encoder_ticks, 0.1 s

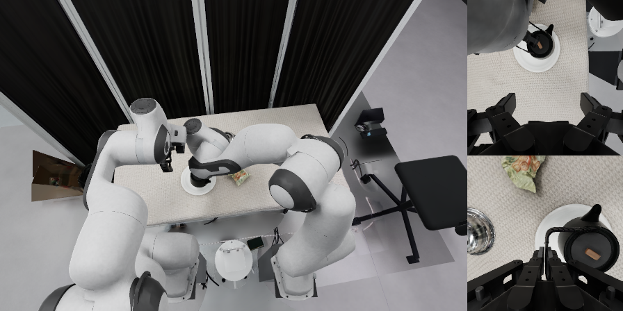R joints 20 17 24 -123 -20 139 133, 423 136 134, 10 -6 -99, -87 48 -11, 4. L joints 0 -41 1 -153 -1 113 45, 337 250 315, 3 -2 -100, -100 -2 -3, 85. Camera -108 32 1157, 48 -2 -88, -1 -100 2
2274,2239,2326,646,1818,3627,3559,4,2047,1579,2054,311,2039,3336,2556,85

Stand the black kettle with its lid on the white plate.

2295,2279,2305,672,1773,3637,3598,0,2047,1579,2054,311,2039,3336,2556,85
